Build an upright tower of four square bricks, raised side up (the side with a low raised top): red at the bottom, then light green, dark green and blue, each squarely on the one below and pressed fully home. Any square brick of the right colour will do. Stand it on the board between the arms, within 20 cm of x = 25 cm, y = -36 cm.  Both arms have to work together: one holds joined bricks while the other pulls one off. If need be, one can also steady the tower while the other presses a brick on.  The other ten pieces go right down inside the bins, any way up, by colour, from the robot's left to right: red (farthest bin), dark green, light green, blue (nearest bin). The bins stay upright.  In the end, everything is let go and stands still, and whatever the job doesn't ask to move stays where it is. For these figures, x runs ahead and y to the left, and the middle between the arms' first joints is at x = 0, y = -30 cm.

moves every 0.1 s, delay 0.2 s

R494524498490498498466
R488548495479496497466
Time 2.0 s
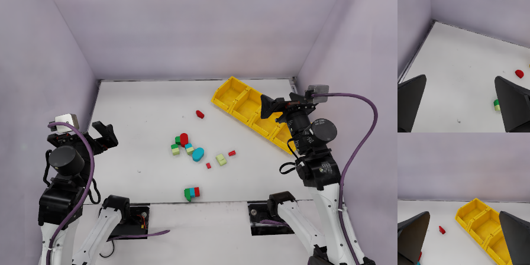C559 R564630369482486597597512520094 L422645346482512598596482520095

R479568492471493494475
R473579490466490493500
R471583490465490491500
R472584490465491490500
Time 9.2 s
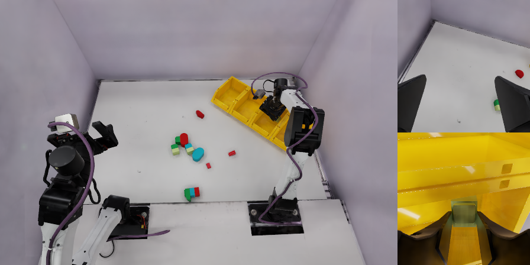C559 R599730417503594533563472573031 L422645346482512598596482520095

R494501500501499501511
R494499500
R494500499
R495499499
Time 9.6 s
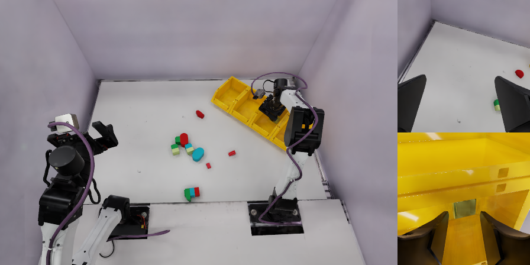C559 R599730418503594534562472573042 L422645346482512598596482520095

R495498500
R496495502
R497495502
R499495501
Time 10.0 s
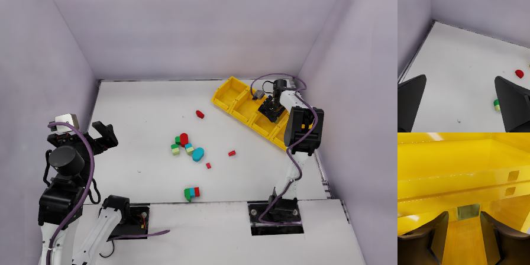C559 R598731417502594534562472573042 L422645346482512598596482520095

R500495501
R501495501
R501495501
R501496501
R501496501
R501496501
R501496501
R501496501
R501497501
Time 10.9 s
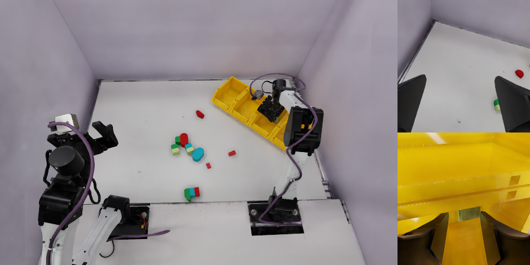C559 R597731417502594534562472574042 L422645346482512598596482520095

hold
hold
hold
R499485493497501501500
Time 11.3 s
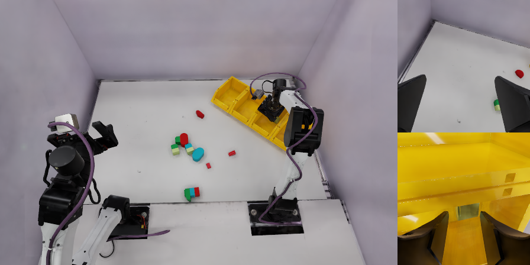C559 R597730417502594535562472573042 L422645346482512598596482520095

R498471485494502502500
R494453486496505503521
R489441489499508504521
R474454478497512507515
R458473465494515509500
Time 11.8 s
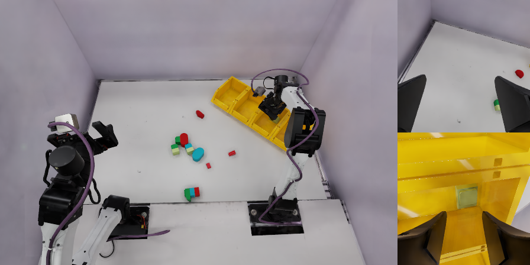C559 R597719416502594534565473571062 L422645346482512598596482520095

R443497447488517511500
R436512438484518511500
R435519433482520510500
R437519434482522508500
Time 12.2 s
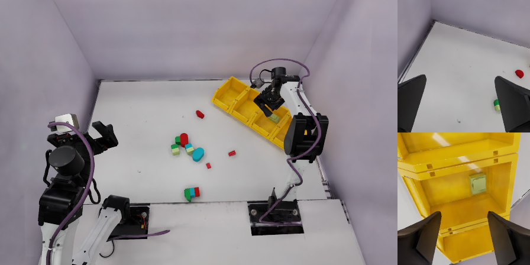C559 R582710407498595532575480564062 L422645346482512598596482520095

R438518435484524506500
R439516435484524504500
R442515440486522502500
R444515445488519500500
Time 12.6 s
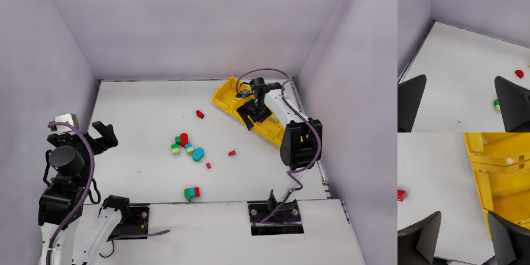C559 R561713388494598519585495553062 L422645346482512598596482520095

R456520455490515498500
R468524463492511497500
R487527474493509496500
R500529483494507495500
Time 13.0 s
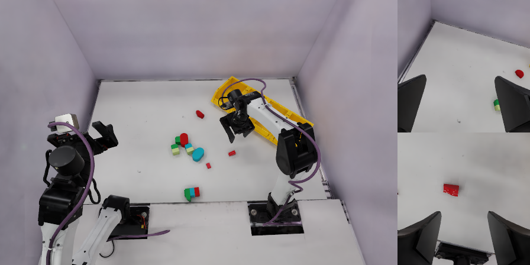C559 R543717374493599511590502544062 L422645346482512598596482520095

R505522492496505496500
R505517496498503496500
R505513498498502496500
R506512497498501496500
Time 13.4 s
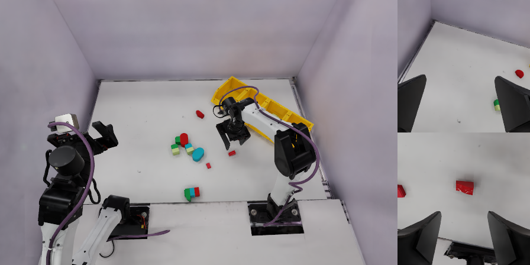C559 R542721370494599508592502539062 L422645346482512598596482520095

R506512496497500495500
R507512496497500495500
R506511496497500495500
R505510496497500496500
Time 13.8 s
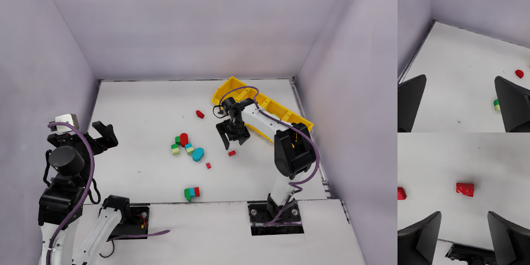C559 R542721370495600509592502538062 L422645346482512598596482520095

R503508497498500497500
R502505498
hold
hold
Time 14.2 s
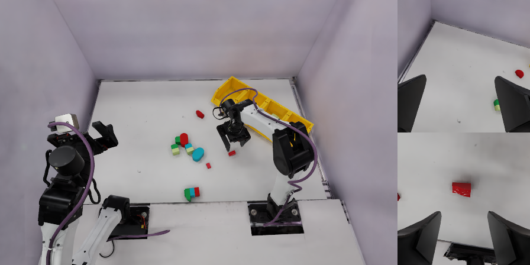C559 R543724369498600506593499538062 L422645346482512598596482520095

hold
R495511505501504501500
R491523508502507502500
R492530507502507502500
R494531505501506501500
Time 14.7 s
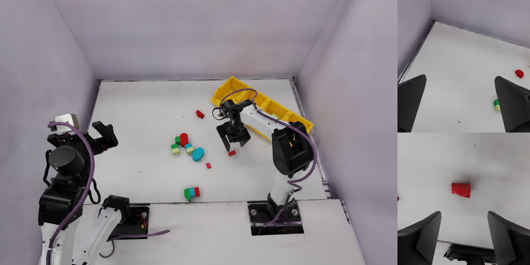C559 R543726370498600507593499536062 L422645346482512598596482520095

R497523503501503501500
R498518503501502501500
R499511502
R499506502
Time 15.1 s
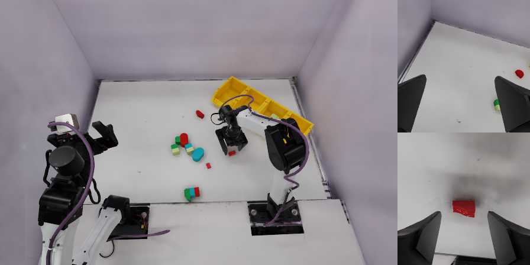C559 R542735369499600506595499532062 L422645346482512598596482520095

R499502502
hold
hold
hold
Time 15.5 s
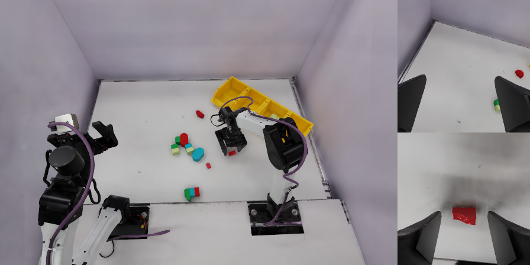C559 R542736370498600506595500532062 L422645346482512598596482520095

hold
hold
R500499500500500500460
R500499500500500500460
R500499500500500500460
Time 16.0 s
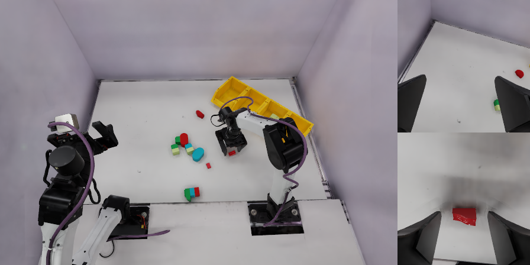C559 R542737370498600507595500532051 L422645346482512598596482520095

R500499500500500500470
R500499500500500500471
R500499500500500500471
hold
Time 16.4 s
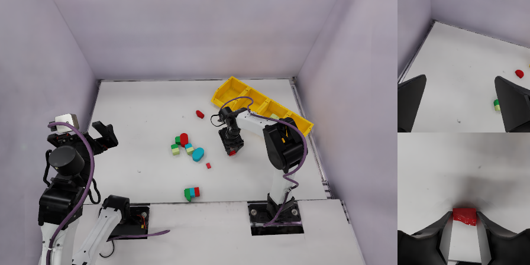C559 R542737370498600507595500532030 L422645346482512598596482520095

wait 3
R503482495498499499490
R506464490496498497490
R502447507501494500490
R497433529509491504490
R496439555517487506490
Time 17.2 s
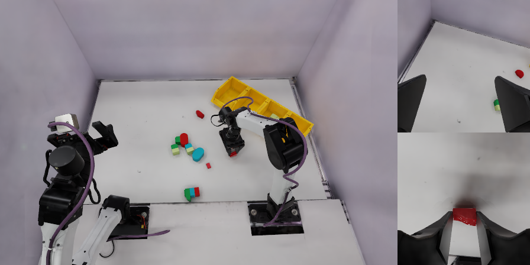C559 R543732368501600502595499532030 L422645346482512598596482520095

R500451569521484506490
R506466579522483504490
R508478585522482501490
R505486591524481499490
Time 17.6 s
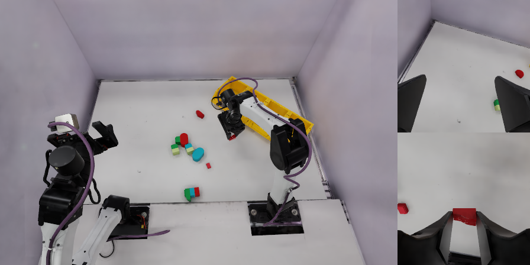C559 R541715386492598521591498542030 L422645346482512598596482520095

R503487595525481498490
R503482597528481497490
R503477601530482496490
R504476601531484494490
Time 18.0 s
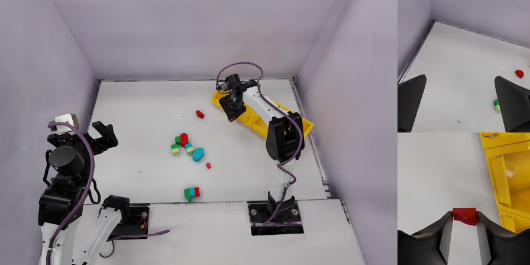C559 R542713411488592537584489554030 L422645346482512598596482520095

R504476602532486494490
R502488591528489494490
R502499581524491495490
R501515562518494496490
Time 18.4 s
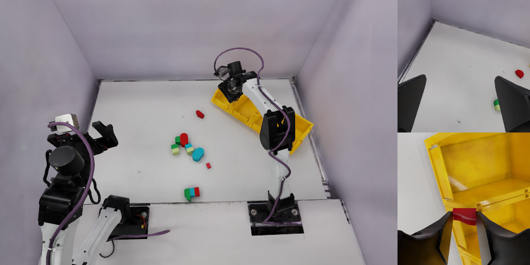C559 R542710437485581557576472559030 L422645346482512598596482520095

R500525548513496497490
R500530536510498498490
R499530531508499499490
R500523527508499500490
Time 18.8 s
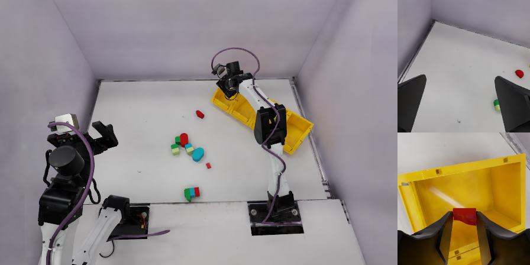C559 R542722449485578561572466561030 L422645346482512598596482520095

R501518523507499500490
R501505520508499500490
R502496518508499500490
R502493516507500500514
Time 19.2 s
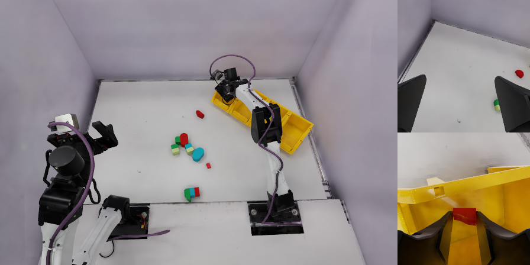C559 R541731452486577562571465561030 L422645346482512598596482520095

R503494514506500500512
R503494513506500500511
R503494513506500500500
R503495512505500500500
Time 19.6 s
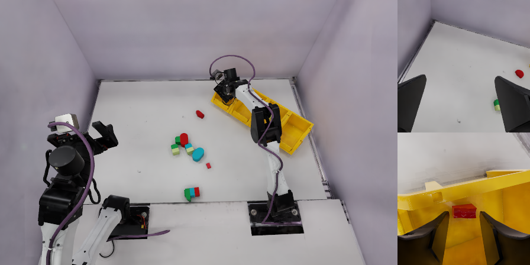C559 R541730453485576563571464560041 L422645346482512598596482520095

R503496509503500500500
R501498506
R499496503
R498496501
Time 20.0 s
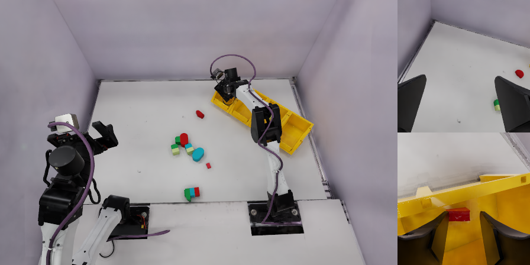C559 R542730456486574566571462559041 L422645346482512598596482520095

R499497500
R499497499
R499498499
R499499498
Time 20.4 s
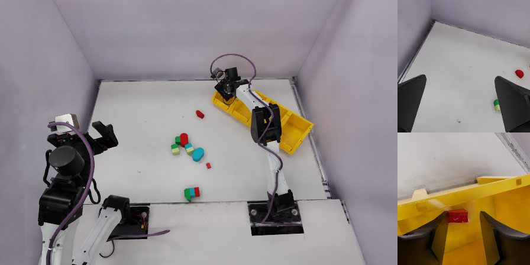C559 R542730456485574566571461559041 L422645346482512598596482520095

R499499498
R499499499
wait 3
R501486490498500500500
R503473481496500500500
R501456471495502502500
R498437465496503505500
R491439449493505509507
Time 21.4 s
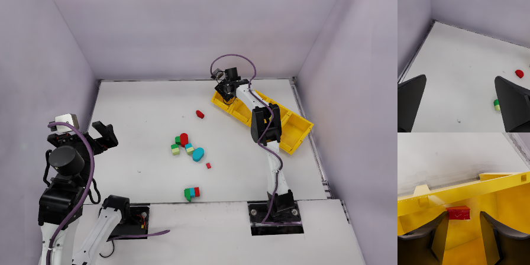C559 R543729453486577562571463561041 L422645346482512598596482520095

R484453434489507511507
R476481416482508511505
R469501407477508510500
R467511404475509509500
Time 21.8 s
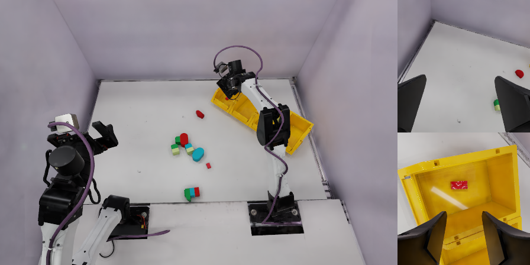C559 R541712436485580558577473557047 L422645346482512598596482520095

R470511404474510508500
R473506405476512507500
R474502406477514505500
R475501405478515503500
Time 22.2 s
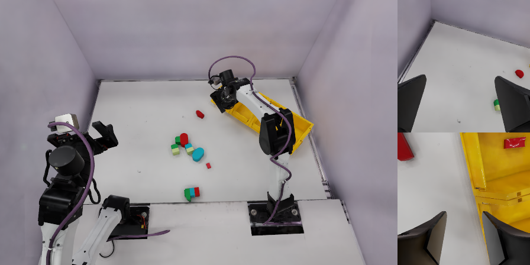C559 R533715414485590542582487556047 L422645346482512598596482520095

R475502405478516501500
R477505404478517499500
R480506404479517496500
R480506409481515495500
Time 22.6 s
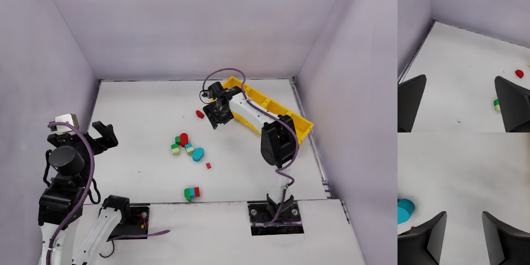C559 R523716388487596526587499549047 L422645346482512598596482520095

R480505414484513494500
R485510431488511494500
R492514444491509494500
R503519462493507494500
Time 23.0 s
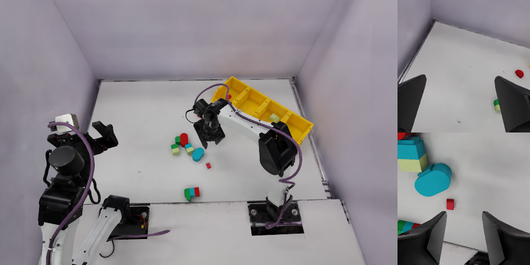C559 R513718362492599512591502541047 L422645346482512598596482520095

R510520474494506494500
R511514485497504496500
R509509490498503497500
R507505492499502498500
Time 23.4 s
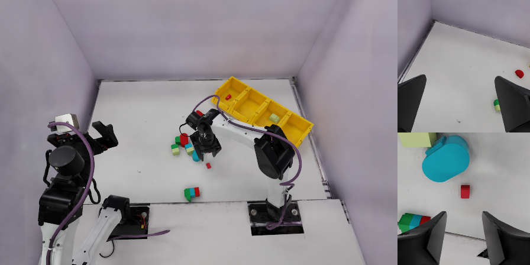C559 R513723356496600507593501538047 L422645346482512598596482520095

R507503492499502498500
R507503492499502497500
R508503491498501497500
R507501492499501497500
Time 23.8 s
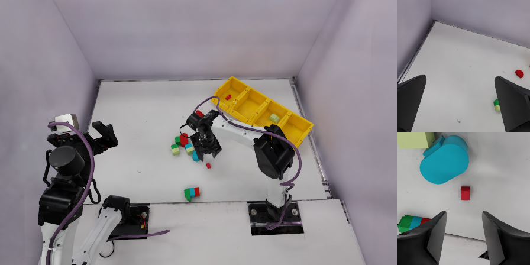C559 R513724356496600508593501537047 L422645346482512598596482520095

R505499494
R503498496
R502497498
R502499499
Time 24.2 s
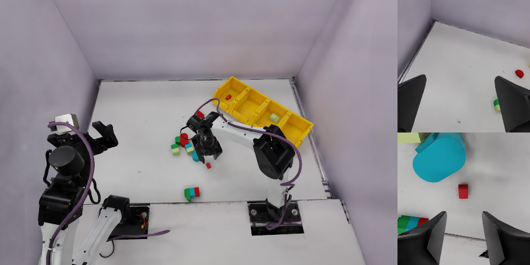C559 R514724354498600507593499536047 L422645346482512598596482520095

R502500499
R502501499
hold
hold
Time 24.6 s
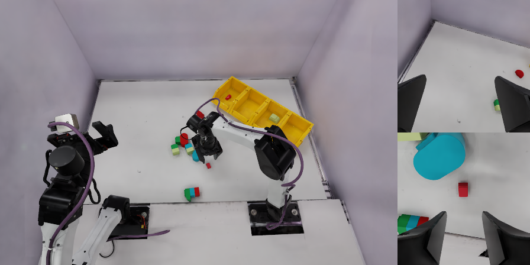C559 R514724354498600507593499536047 L422645346482512598596482520095

hold
R497513503500499501500
R493526505501499502500
R493533505
R492535505
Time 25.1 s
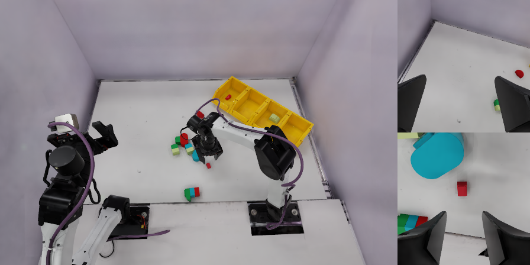C559 R515725354499600507593498536047 L422645346482512598596482520095

R494534504500499501500
R496532502
R496524502
R496517502
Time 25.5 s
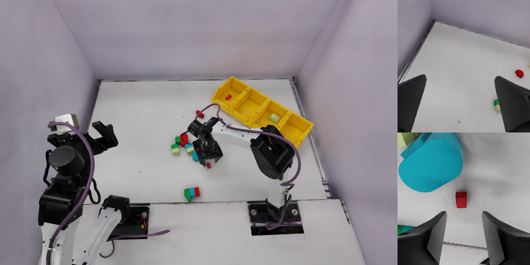C559 R515733353498600507593499536047 L422645346482512598596482520095

R495512503
R496511503
R497511502
R497511501
